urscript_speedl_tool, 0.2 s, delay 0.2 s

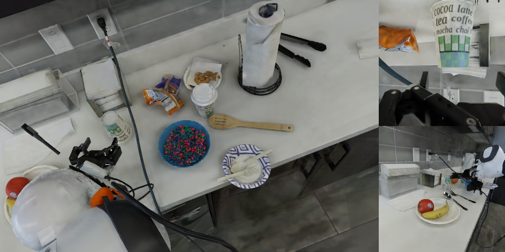R -382 826 431, 6 38 92, -100 0 6, 88. Camera 954, -11 87 49, 99 12 0

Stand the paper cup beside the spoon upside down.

halt
